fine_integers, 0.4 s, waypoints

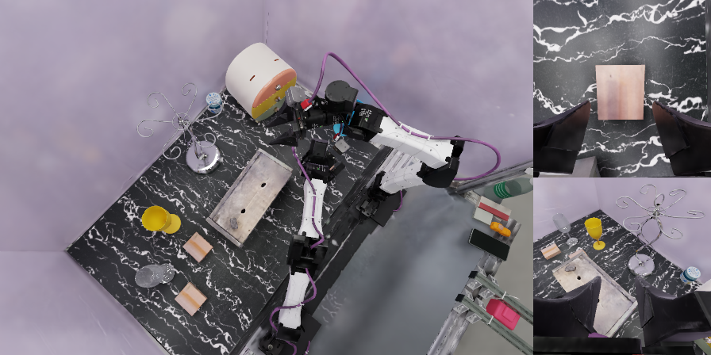R 392 -108 386, 67 73 -15, 74 -68 0, 49. L 238 -250 53, -9 -63 -77, -99 15 0, 88. Camera 207 161 1056, 16 -23 -96, -79 -62 1
39151,-10764,38555,-18741,-8214,-16167,4880,23826,-25002,5346,16611,-19337,6050,8753

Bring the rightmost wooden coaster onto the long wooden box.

39176,-10752,38504,-18745,-8188,-16217,4966,24175,-24917,2641,16588,-19297,6080,8774
